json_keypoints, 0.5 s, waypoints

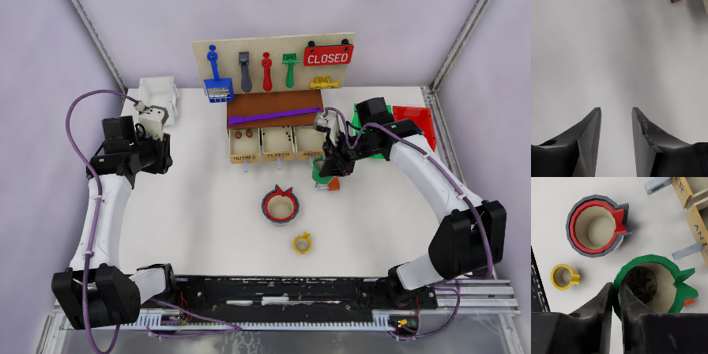R 279 -110 190, 10 77 -64, 92 -31 -24, 8. L 311 308 201, 68 -18 -71, -25 -97 0, 28. Camera -166 14 957, 49 3 -87, 1 -100 -3
{"right": {"points": [267.8, -201.6, 266.2, 266.5, -105.2, 193.3, 292.5, -114.1, 186.6]}, "left": {"points": [229.3, 329.8, 285.5, 305.3, 284.9, 200.8, 317.5, 331.1, 200.7]}}

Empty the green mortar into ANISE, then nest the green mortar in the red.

{"right": {"points": [321.5, -166.8, 309.3, 332.3, -69.1, 239.8, 346.3, -79.5, 230.1]}, "left": {"points": [229.9, 330.4, 285.0, 305.8, 285.4, 200.3, 318.0, 331.8, 200.1]}}
